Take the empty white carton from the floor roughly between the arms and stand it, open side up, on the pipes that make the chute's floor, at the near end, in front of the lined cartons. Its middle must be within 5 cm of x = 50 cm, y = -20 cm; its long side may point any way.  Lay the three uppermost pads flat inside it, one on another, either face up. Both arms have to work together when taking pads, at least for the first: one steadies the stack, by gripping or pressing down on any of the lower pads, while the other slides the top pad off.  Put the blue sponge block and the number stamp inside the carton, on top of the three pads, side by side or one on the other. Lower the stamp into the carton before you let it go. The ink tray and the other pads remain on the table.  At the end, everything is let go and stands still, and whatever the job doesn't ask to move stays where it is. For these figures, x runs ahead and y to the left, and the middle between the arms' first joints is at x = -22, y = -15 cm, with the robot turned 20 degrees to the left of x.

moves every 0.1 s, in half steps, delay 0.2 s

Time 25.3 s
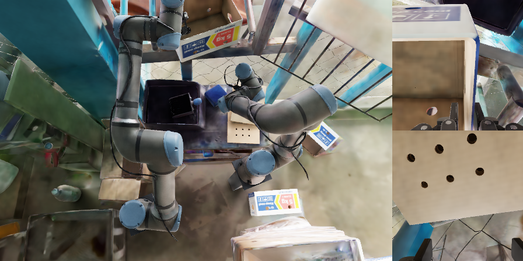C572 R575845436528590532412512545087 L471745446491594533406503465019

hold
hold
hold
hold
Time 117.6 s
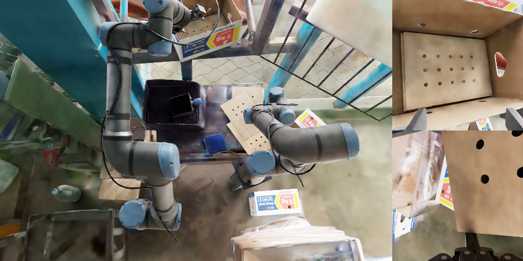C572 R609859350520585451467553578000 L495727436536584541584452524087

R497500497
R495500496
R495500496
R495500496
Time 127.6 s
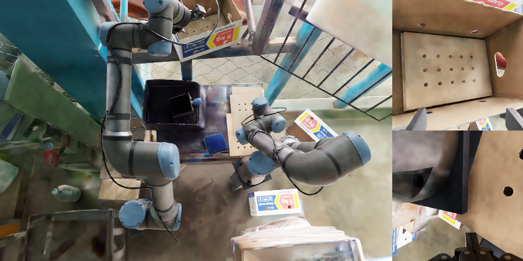C572 R589858337520585451467553578000 L495727436536584541584452524087

R506490505
R514480509
R513460524500500500516
R506448534500500500516
R498438543502500501535
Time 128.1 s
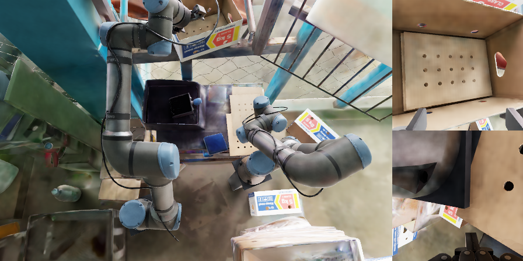C572 R590856338520585451467553578000 L495727436536584541584452524087

R498436543502500501522
R497434545500500500538
R497434545500500500525
R498460528500500500520
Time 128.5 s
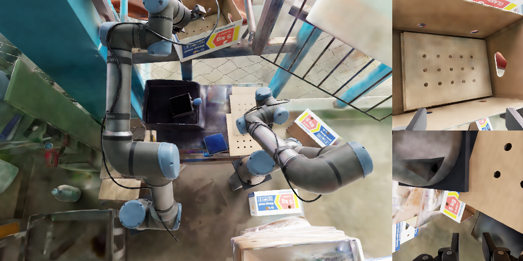C572 R590845345520585451467553578032 L495727436536584541584452524087

R499484511500500500509
hold
hold
hold
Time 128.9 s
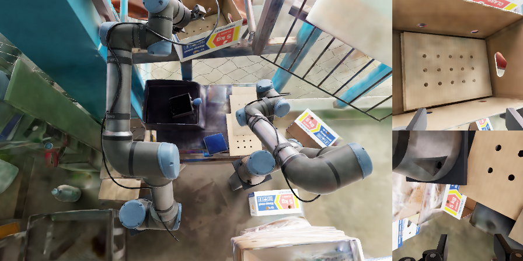C572 R590839350520585451468553578055 L495727436536584541584452524087

hold
R491498514503500499500
R467498551512502497500
R427496601524504496500
R382492641535506496500
R337488665541508501500
R296486670543512507500
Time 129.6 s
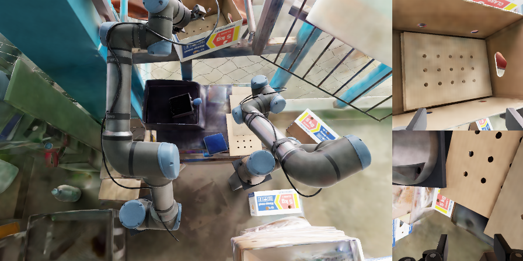C572 R582838361521589459470546584055 L495727436536584541584452524087

R263486659543514511500
R244484633541516517500
R244482600535514520500
R268482569527512522500
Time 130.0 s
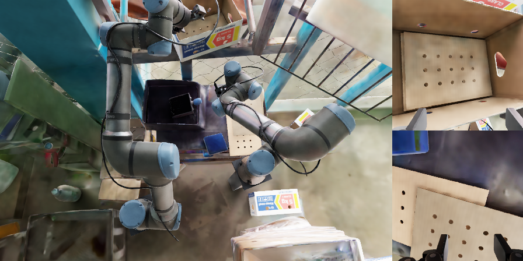C572 R544836391514597483475520595055 L495727436536584541584452524087

R311486540518510517500
R379492519512506512500
R446496506504502506500
R487500500
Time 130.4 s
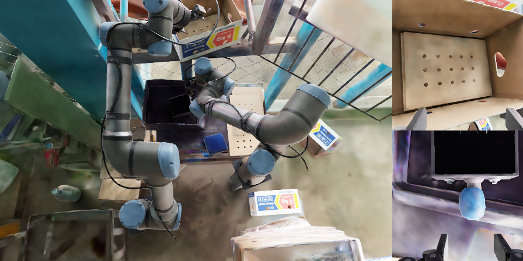C572 R505833403502600499481502598055 L495727436536584541584452524087

hold
hold
hold
hold
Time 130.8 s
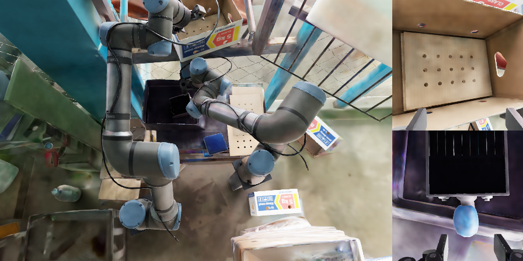C572 R501833403500600500481500598055 L495727436536584541584452524087

L499498497
L497496488498496499500
L495492473499492497500
L492488456499488497500
L489484442500486496500
L487484428500482496500
L488488413499478493500
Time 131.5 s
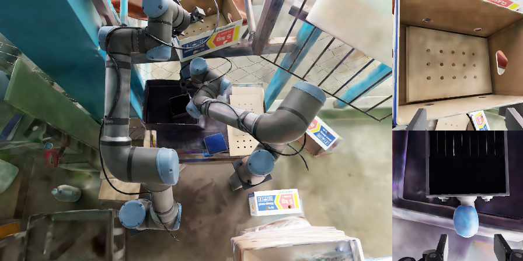C572 R501833403500600500481500598055 L494726431535583542582451529087

L482494401499476493500
L483500389500474491500
L481510379500472491500
L478520371499470488500
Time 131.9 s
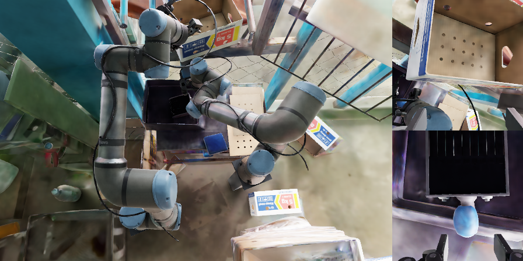C572 R501833403500600500481500598055 L491724415533582546575448540087

L479532365500470487500
L476544361500470487500
L475558358501468487500
L474570360500468487500
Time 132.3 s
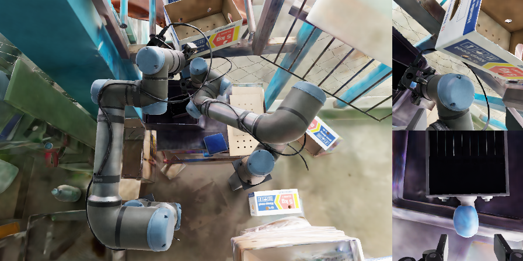C572 R501833403500600500481500598055 L488729391530580552563443553087

L477582364500468485500
L479592369500470485500
L478600377502470486500
L479604384502472486500
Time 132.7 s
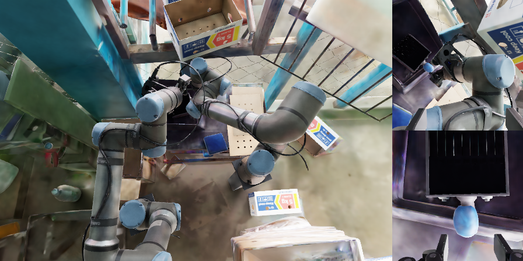C572 R501833403500600500481500598055 L483742366526578557545438564087

L480606396502474486500
L482606406502476486500
L484602420501478487500
L485594432501482487500
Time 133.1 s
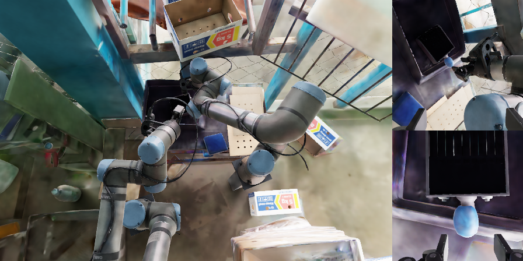C572 R501833403500600500481500598055 L479761345522575563528434570087

L489582444501484489500
L492568456502488492500
L495550469501490494500
L495530482502494496500
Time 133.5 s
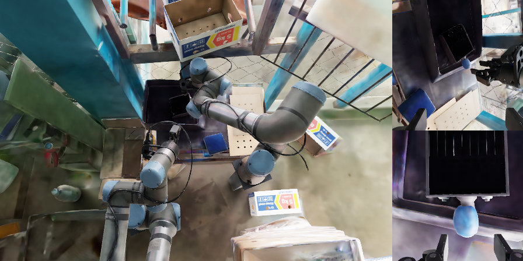C572 R501833403500600500481500598055 L477777333520573566514432571087

L497512492
hold
hold
hold
